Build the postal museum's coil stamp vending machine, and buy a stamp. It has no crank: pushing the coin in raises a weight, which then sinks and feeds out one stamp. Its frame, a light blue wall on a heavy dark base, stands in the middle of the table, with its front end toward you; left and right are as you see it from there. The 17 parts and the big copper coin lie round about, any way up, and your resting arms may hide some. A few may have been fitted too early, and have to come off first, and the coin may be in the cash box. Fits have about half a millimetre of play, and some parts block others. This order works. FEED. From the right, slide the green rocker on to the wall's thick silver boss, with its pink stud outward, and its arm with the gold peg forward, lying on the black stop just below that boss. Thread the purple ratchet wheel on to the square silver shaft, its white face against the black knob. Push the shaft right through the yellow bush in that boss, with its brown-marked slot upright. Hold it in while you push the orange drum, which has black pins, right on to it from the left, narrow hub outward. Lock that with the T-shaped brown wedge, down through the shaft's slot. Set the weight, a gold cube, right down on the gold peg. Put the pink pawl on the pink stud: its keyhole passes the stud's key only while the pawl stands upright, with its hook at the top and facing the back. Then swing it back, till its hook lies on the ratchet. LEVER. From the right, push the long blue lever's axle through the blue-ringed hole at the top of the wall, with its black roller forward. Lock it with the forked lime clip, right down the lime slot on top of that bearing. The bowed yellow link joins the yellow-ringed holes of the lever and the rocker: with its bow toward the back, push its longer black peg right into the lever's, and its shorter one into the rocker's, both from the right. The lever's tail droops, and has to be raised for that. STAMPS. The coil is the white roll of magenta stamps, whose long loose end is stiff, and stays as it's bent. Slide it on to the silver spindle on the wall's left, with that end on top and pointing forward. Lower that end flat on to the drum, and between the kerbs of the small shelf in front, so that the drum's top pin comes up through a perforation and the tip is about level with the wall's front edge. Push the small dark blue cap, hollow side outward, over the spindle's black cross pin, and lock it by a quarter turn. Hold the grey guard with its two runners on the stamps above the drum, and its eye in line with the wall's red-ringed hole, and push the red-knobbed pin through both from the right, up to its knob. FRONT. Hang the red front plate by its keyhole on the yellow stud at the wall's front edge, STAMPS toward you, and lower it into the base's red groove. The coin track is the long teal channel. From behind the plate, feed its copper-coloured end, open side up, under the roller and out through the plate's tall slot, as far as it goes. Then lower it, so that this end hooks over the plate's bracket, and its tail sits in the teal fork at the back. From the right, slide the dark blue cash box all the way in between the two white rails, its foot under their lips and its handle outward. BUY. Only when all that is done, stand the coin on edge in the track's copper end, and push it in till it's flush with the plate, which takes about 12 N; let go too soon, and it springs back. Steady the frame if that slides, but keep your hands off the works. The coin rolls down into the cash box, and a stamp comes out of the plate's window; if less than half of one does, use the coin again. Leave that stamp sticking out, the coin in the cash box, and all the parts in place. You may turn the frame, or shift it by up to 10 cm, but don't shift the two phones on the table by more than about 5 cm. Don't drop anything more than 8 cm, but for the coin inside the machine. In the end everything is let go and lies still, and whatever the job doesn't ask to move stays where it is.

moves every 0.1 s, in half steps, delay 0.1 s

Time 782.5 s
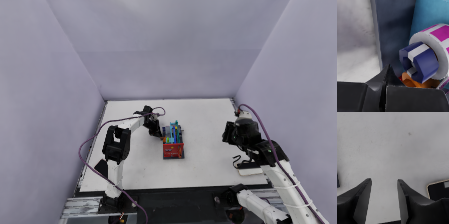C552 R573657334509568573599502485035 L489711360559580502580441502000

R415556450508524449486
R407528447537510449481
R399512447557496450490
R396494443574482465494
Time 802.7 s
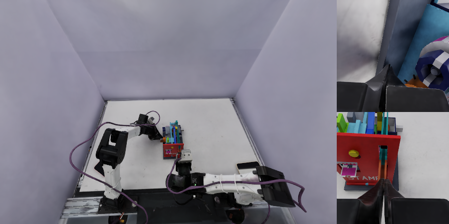C552 R517682319496522597600496505003 L490715361569569521566428522000

R493480481503500507500 L472444487507502495500
R492478485505500507500 L477448490507502493500
R492474485505500507500 L487456492507502493500
R493472483505500507500 L493462495505502493500
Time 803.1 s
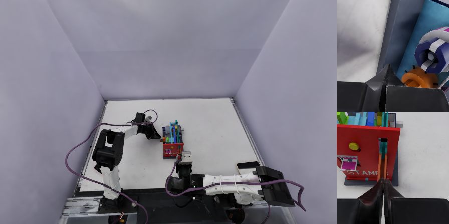C552 R517683317496524597600496505003 L486712360568570521567429522000

R492472485505500507500 L497466495506502491500
R493472483507502507500 L496466497508502491500
R495474481507502505500 L498464500508502491500
R495472479507502505500 L498464500508502491500
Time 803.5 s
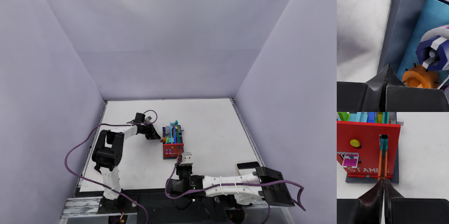C552 R517683315495524597600496506003 L486712359568571521567429522000

R496470477509502506500 L498466500508502491500
R498470486509502506500 L500474498506502491500
R499470492509502506500 L505486497503502492500
R501472496509502506500 L506496499
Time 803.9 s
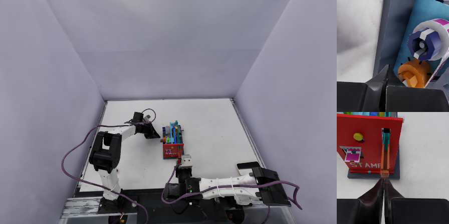C552 R517683312496525597600496505003 L485708359569568523565427520000

R496470497509500508500 L506500501
R494468499509500508500 L503500505
R492468499509500508500 L503502505
R492470499509500508500 L502502502
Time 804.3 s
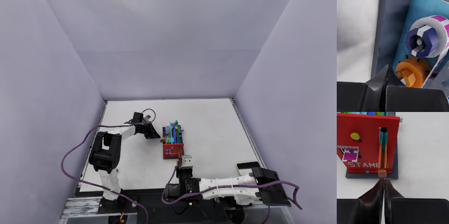C552 R518683312496524597600496505003 L485707359571567523564426519000

R494476497507500507500 L502504502
R500486500 L500504500
R502492500 L500504498
R502496500 L500504498
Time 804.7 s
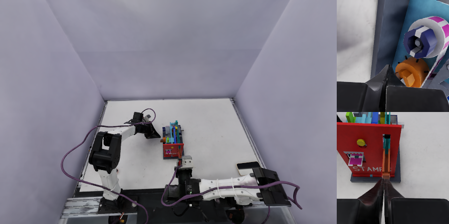C552 R516679312496521598600498505003 L485707359571567523564425519000

L500504498
L500504500
L500504500
L498504500
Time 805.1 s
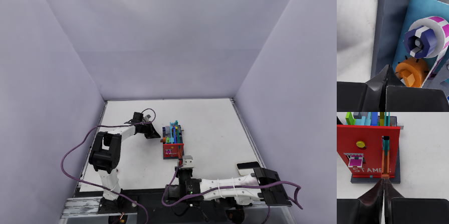C552 R517679312496520598600499505003 L485707359571567523564425519000

L500504500
L498504500
L500504498
L498504500
hold
L498504500
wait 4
R502502511471498489500 L470512497493492503520
R505502521442498481500 L442520497489486506520
R504468535423494488511 L421508510494482513538
R510442548414492494511 L413488525503482519522
R511420544420480509520 L450456508506498511535
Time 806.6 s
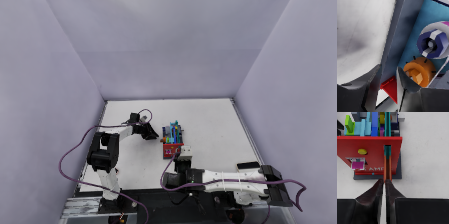C552 R516674317498540591600501502010 L478709360568569525564428526032

R506410535426468521513 L486426488508512501521
R501428533441460529520 L514408478511520494515
R493442533454454535512 L524400476514520490500
R485470544469452540520 L521420481512518490500
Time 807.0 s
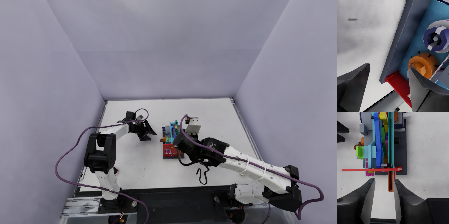C552 R519656328486564576598518503033 L474706358566571524566430527060

R477482557481450545513 L518440487509514491500
R472500573496452550520 L515456494509512493500
R475520579506454550512 L512460498509508495500
R482546574515456545509 L512460500509508495500
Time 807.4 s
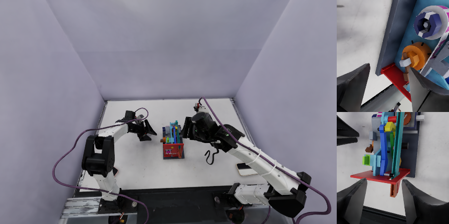C552 R523655339466568565592537510056 L475702356568570522565428525060

R488550573523458544500 L512460502511508496500
R502550563532458544500 L512464504511508496500
R513544555540460543500 L508472503509506497500
R528538539546462540500 L504486503
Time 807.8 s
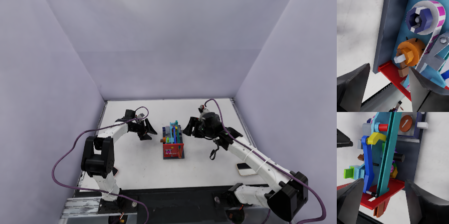C552 R529671348451562561585550517060 L476698356570568522565427521060

R537534524551462537500
R544536505544468529500 L500504498
R548542491537476522500 L500506500
R524516490530478515500 L500504500
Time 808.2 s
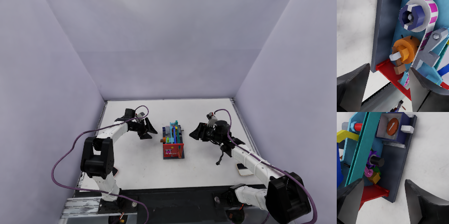C552 R539685350440550563576559526060 L477696356571567522565426519060

R503490494529480511500 L500504500
R486468502527480508500 L500504502
R485470504523484506500 L500504500
R490480500517486505500 L500504502
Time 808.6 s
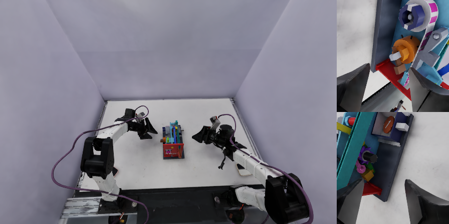C552 R542687349436544563573560532060 L477696356571567522565426519060

R492486499515488505500 L500504502
R494488499514490504500 L498504502
R496494499510494502500 L498504502
R498494500506496501500 L498504502
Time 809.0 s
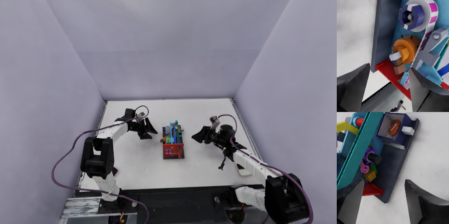C552 R541686349433540562571560538060 L477696356571567522565426519060

R500496500 L500504502
L500504502
L498504502
R502504500
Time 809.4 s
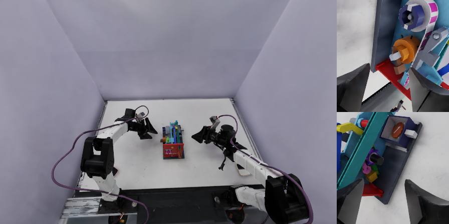C552 R541684349431537562570559541060 L477696356571567522565426519060

R502504500
R502504500
R502504500
R502504500
R500504500
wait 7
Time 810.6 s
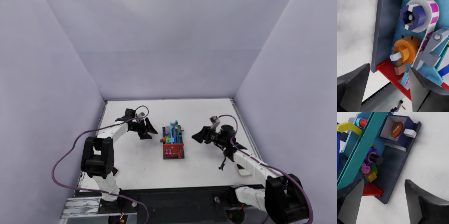C552 R541685349432538563570559541060 L477697356571567522565426519060

hold
hold
hold
hold
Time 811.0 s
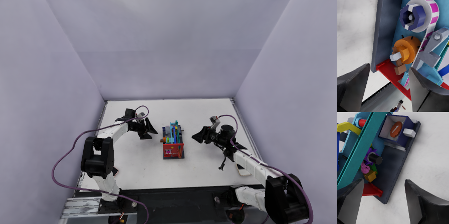C552 R541685349432538563570559540060 L477697356571567522565426519060

hold
hold
hold
hold
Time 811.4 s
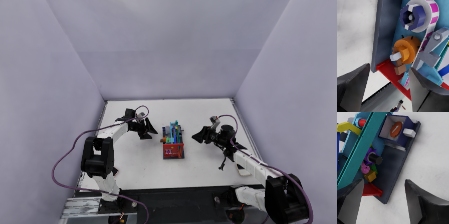C552 R541685349432538563570559540060 L477697356571567522565426519060

hold
hold
hold
hold
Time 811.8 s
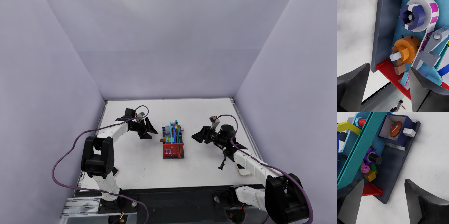C552 R541685349432538563570559540060 L477697356571567522565426519060

done
